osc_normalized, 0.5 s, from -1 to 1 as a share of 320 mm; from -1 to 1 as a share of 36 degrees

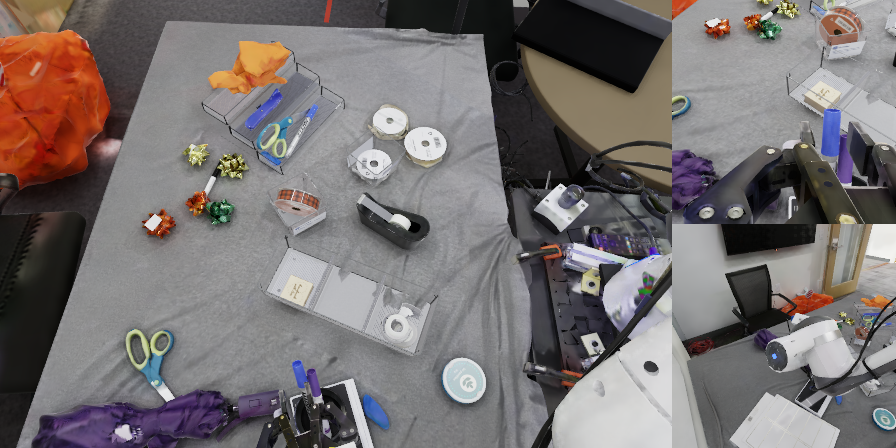R 614 208 205, 29 -80 -53, -94 -34 0, 32. Camera 555 261 852, 3 -45 -89, -100 -6 0

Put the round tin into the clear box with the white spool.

[-0.049, 0.123, 0.121, 0.009, -0.004, -0.009, 0.27]
